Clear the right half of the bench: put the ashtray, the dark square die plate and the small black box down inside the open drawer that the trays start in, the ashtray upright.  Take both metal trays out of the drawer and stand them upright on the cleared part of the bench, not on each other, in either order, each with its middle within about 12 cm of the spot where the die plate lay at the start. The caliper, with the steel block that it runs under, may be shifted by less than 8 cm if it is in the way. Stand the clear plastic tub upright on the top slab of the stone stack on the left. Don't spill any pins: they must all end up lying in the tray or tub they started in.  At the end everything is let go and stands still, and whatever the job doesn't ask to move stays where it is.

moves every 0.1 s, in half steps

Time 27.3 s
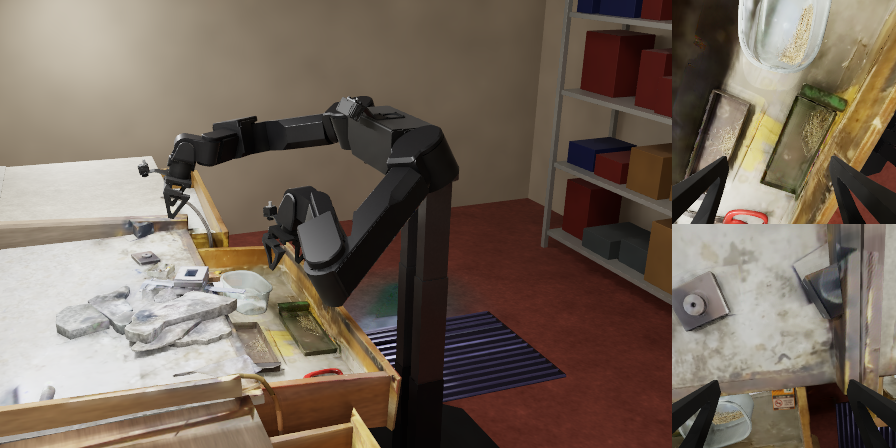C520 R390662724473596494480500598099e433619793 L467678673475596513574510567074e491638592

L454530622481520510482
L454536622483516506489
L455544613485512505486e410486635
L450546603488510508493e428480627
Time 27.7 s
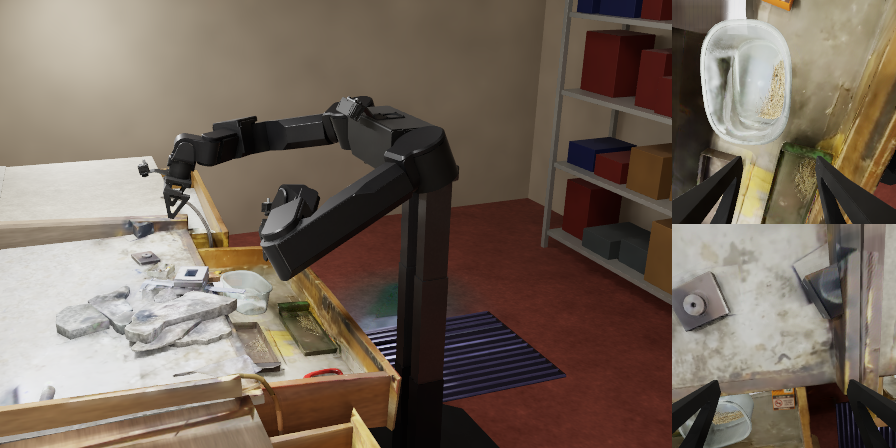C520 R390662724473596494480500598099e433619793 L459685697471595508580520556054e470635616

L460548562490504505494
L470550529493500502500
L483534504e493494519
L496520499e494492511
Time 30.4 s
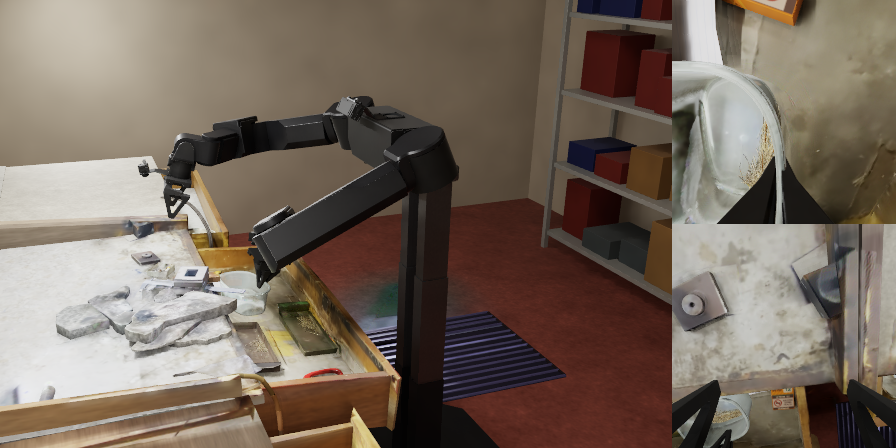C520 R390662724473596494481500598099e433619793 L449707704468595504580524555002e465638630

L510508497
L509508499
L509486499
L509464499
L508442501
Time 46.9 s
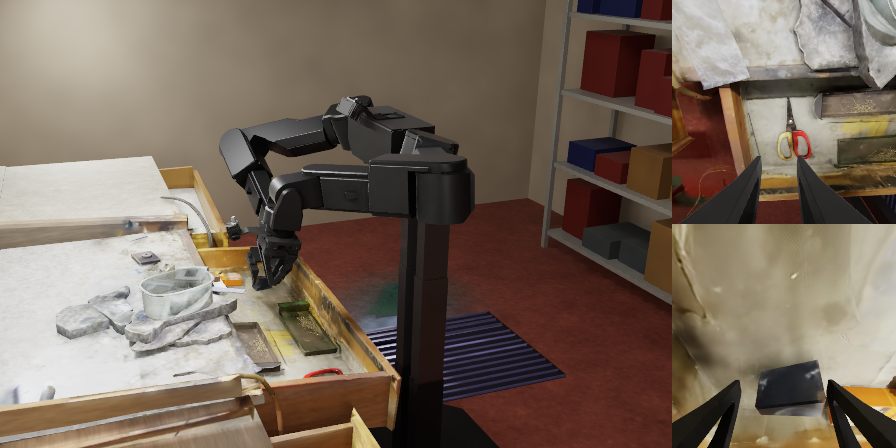C520 R451714725481596520407489465067e427628775 L467652590481598494472500596027e545589567

R490370492493494497500
R449360476489492500500
R431370467491490496500
R392394453490492498500
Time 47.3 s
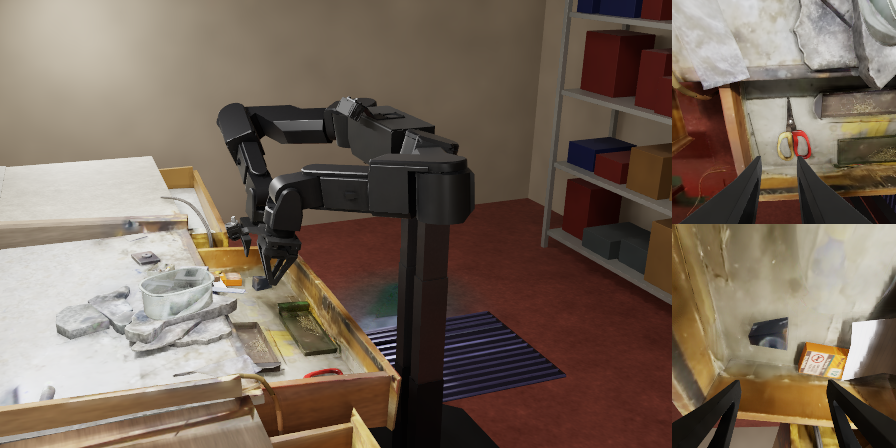C520 R445689720488598515410496457067e427609780 L467652590481598494473500596027e545589567

R365416449491494501500e502398484
R348442449494498500506e496418464
R346450448496494500506
R348466451497498497505
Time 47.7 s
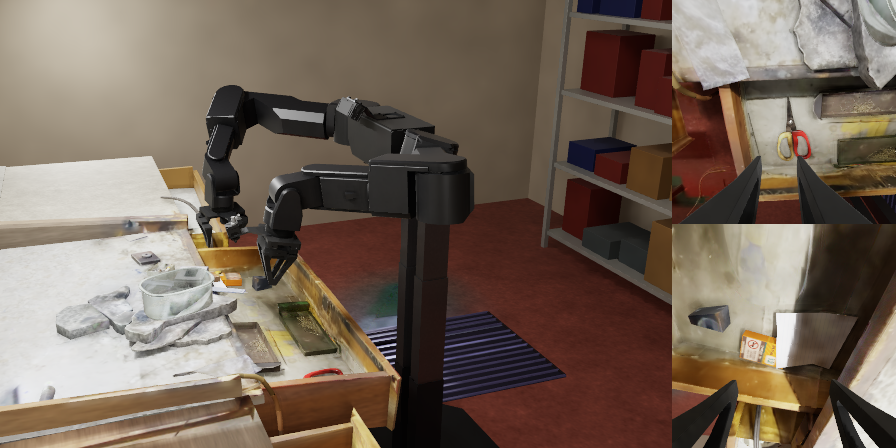C520 R425680711492599510414498450071e426596775 L467652590481598494473500596027e545589567

R346466450495500496500
R340462442494500500500
R340462444493500502500
R352468450495502502500
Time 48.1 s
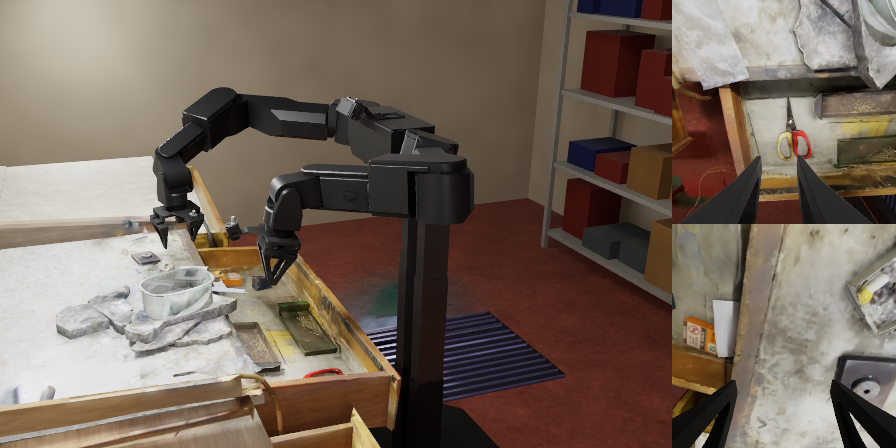C520 R399676700498600506418502443073e423595759 L466652590481598494473500596027e545589567

R366476458497506501500
R407498475499508502500
R441512486497510501500
R475508499
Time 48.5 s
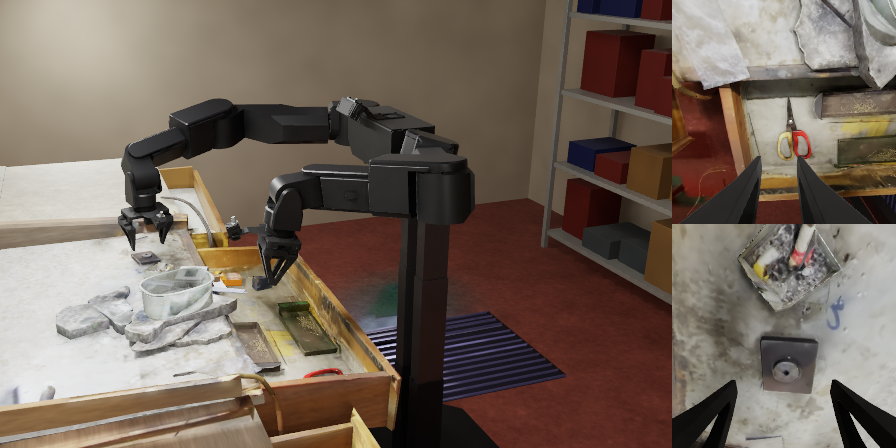C520 R381674693497600505418501442073e423599741 L467652590481598494472500596027e545589567

R487500506498506499500
R497494503
R499494502
R499494502
R499494502
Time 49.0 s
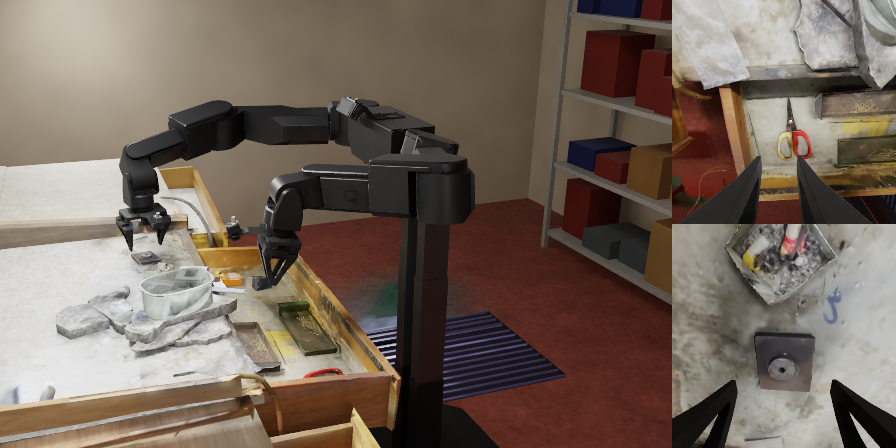C520 R380675693497600505417501444073e422600741 L467652590481598494472500596027e545589567

R499494504
R499496504
R498494499
R498496499
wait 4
R500504500
R499510502
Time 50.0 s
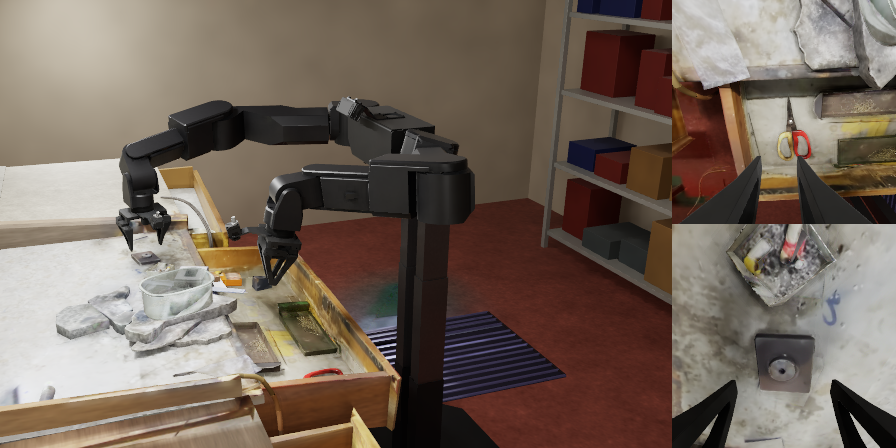C520 R380675693498600504417500444073e422600741 L467652590481598494472500596027e545589567

R497514501
R500520500
R501526503
R504524501e501502487
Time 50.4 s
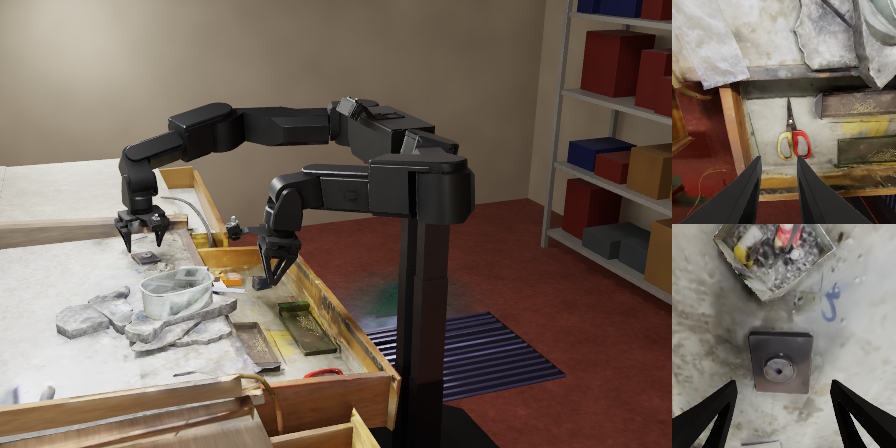C520 R379677693498600503416500445073e422601741 L467652590481598494472500596027e545589567

R504522500e501498485
R502518507507496503500
R500514500
R503518497
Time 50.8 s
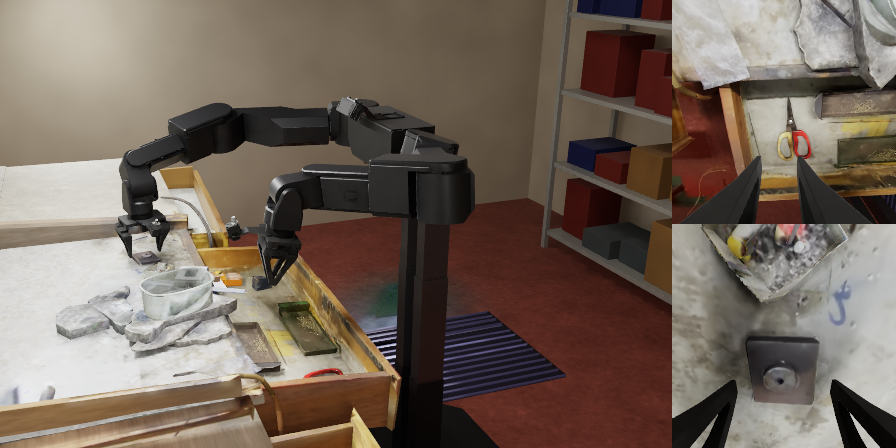C520 R378680695497600504417500445073e422602740 L467652590481598494472500596027e545589567

R507518494
R508522497
R509528499
R508526497e502504484
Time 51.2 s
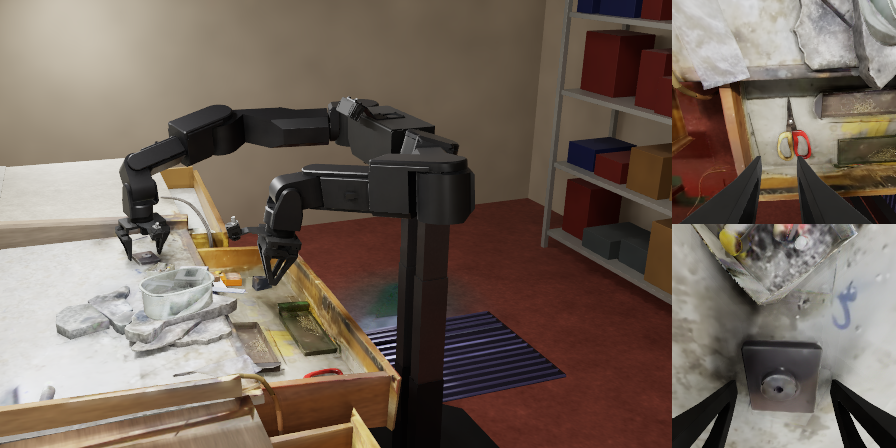C520 R378683694497600504417500445073e422602739 L467652590481598494472500596027e545589567

R508524495e503502482
R503522503506498500500
R500500500500500500500
hold
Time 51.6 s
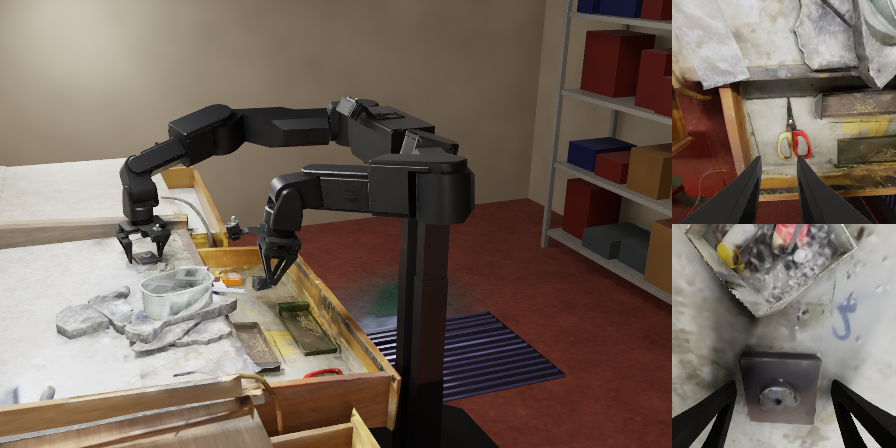C520 R379683694498600503417500444073e423602738 L467652590481598494472500596027e545589567

hold
hold
R502502501500500500490
R502502501500500500490
R502502501502498501466
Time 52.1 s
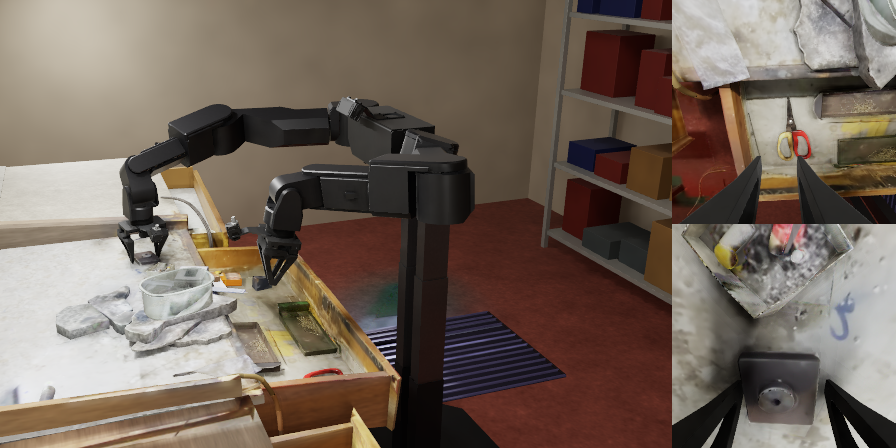C520 R379683693498600503417499445063e423602738 L467652590481598494472500596027e545589567

R502500501502498501473
R502500501500500500484
R502502501500500500485
R504502500501498498485
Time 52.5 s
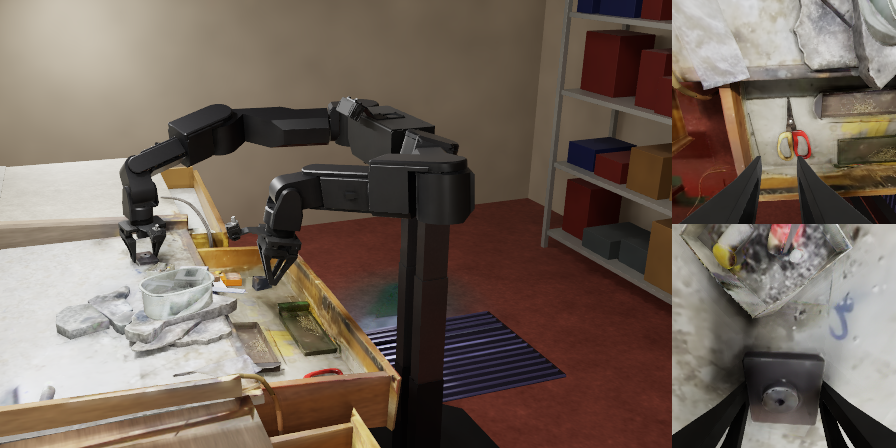C520 R379683693497600503417499445052e423602738 L467652590481598494472500596027e545589567

hold
R502480501
R499462504
R497446501
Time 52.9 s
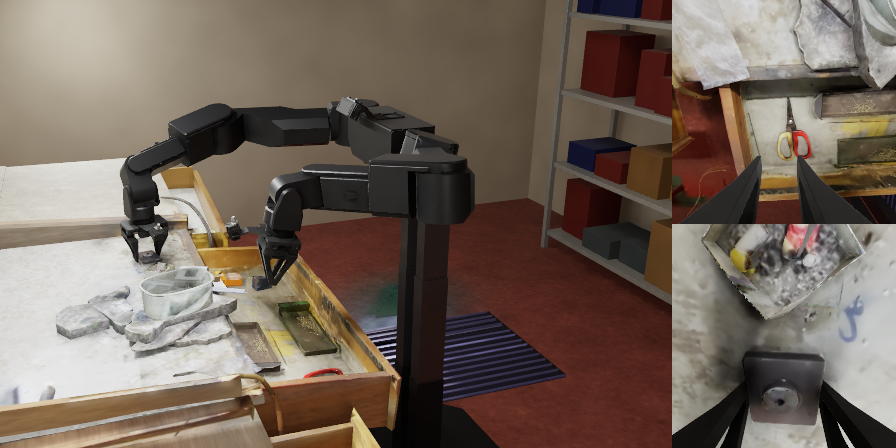C520 R380682694500600504417502444052e423601738 L467652590481598494472500596027e545589567

R491428495
R491442496
R491468501
R496488505
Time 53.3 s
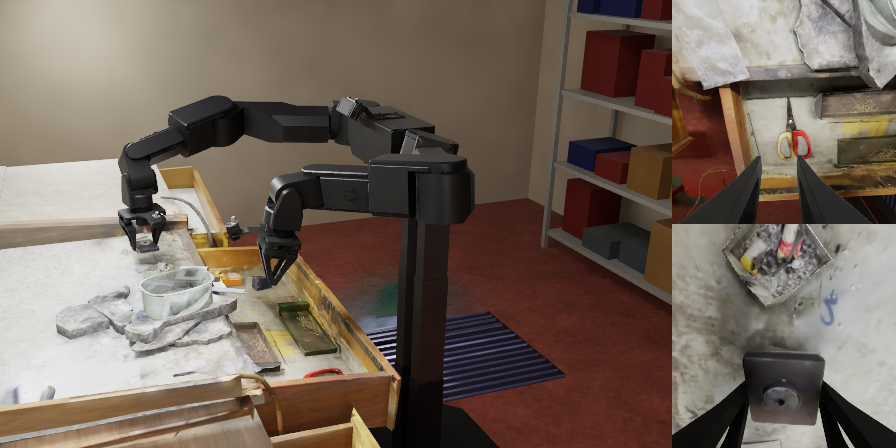C520 R379675693498600503417501444052e423597738 L467652590481598494472500596027e545589567

R497490503
R497490503
R497490501
R497490501
R496490499
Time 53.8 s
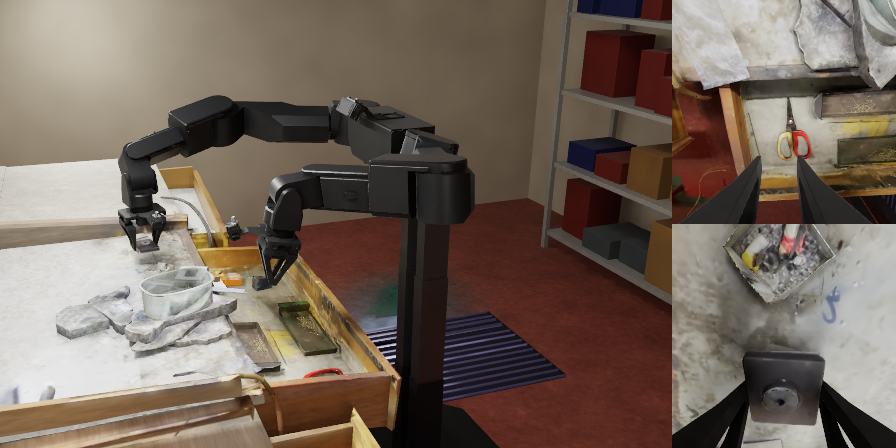C520 R379675694499600504417501444052e423597738 L467652590481598494472500596027e545589567

R497490497
R496492499
R496494499
R498496499
